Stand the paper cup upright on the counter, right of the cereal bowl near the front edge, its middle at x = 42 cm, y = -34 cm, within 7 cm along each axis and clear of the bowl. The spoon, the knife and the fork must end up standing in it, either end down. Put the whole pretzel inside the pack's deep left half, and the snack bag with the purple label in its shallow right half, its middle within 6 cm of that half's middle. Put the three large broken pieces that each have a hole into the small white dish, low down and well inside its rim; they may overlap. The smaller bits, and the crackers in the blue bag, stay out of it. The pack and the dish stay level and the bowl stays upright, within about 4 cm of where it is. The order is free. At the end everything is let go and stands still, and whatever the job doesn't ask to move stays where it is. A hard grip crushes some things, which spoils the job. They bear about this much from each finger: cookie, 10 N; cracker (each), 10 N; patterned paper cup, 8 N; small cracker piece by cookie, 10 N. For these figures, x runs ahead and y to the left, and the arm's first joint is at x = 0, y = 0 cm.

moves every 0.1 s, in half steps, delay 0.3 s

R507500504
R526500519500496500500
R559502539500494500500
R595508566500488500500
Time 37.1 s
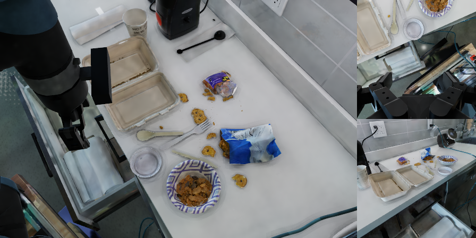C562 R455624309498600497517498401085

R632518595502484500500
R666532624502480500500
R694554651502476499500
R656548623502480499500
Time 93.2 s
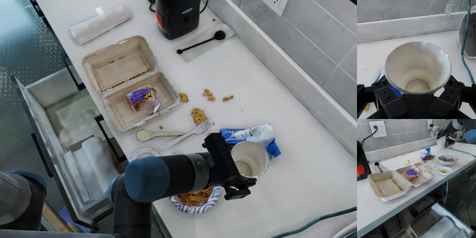C562 R544660302576558529535500406080

R469520380500520500500
R478516421500514500500
R486510454500508500500
R491508475
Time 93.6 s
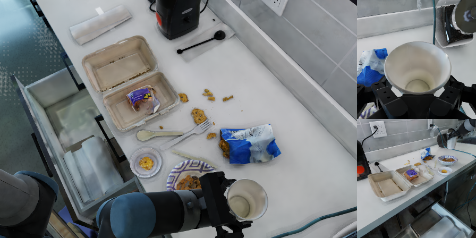C562 R540663278580557518522500402080

R495506488
R496506493
R497506495
R499504498
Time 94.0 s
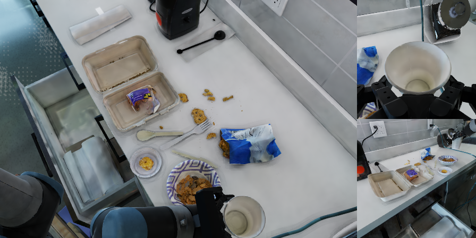C562 R538664271581557515518500402080

hold
hold
hold
R502514500
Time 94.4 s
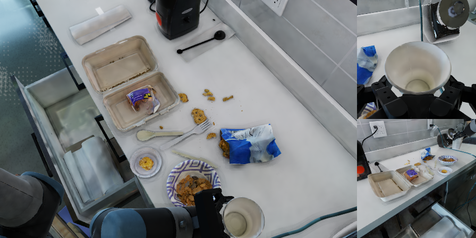C562 R538664270581557515518500402080

R504544499
R506582499
R504614499
R500628502
R495612503
R493580503
R495550503
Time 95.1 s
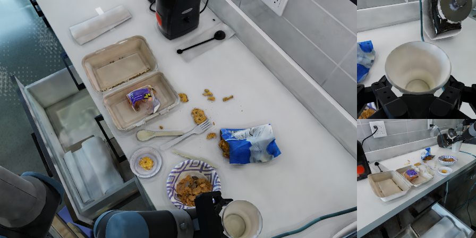C562 R538672270581557514518500402080

R498528501
R498514501
R500508502
R500506500
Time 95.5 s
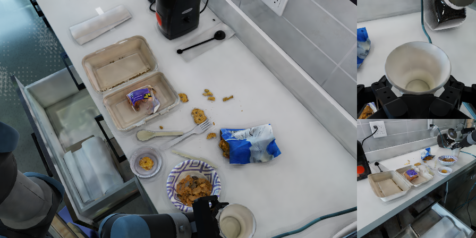C562 R538683270581557514518500402080

hold
hold
hold
hold
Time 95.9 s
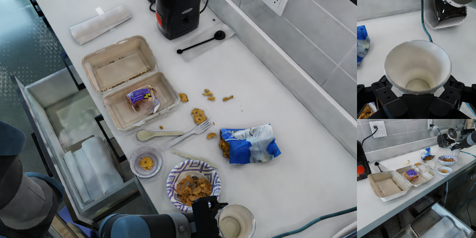C562 R538684270581557514518500402080

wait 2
R500498500500500500505
R500498500500500500505
R500498500500500500505
R500498500500500500505
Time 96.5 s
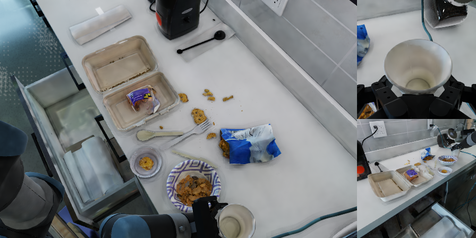C562 R538685270581557515518500402080

hold
hold
hold
hold
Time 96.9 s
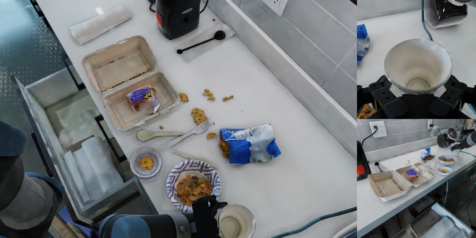C562 R538685270581557515518500402085

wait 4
R488492497
R476482496
R441458490
R407436484
R416422490
R433416498
R449398523500514510460
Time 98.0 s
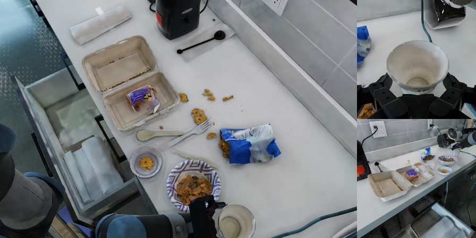C562 R535682269581557515518500402085

R460382546502528519460
R460372573502542527460
R455364592502550533490
R451364610502554535460
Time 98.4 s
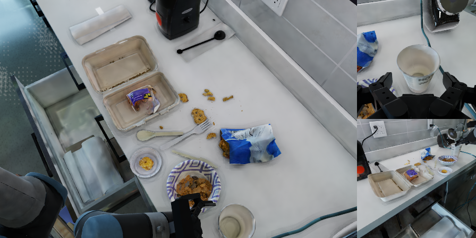C562 R526671269580558513516500401085

R458396589502542527460
R456398597502544527474
R453402604502544527474
R449398618501550531481
